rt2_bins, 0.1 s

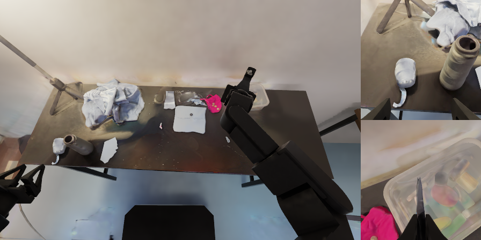R 602 -307 105, 66 -28 -69, -42 -91 -3, 7. L 308 357 149, 87 1 -50, 1 -100 0, 55. Camera 229 -97 659, 43 2 -90, 1 -100 -2

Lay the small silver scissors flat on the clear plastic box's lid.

0 132 118 129 126 127 114 251 128 128 128 128 128 128 113
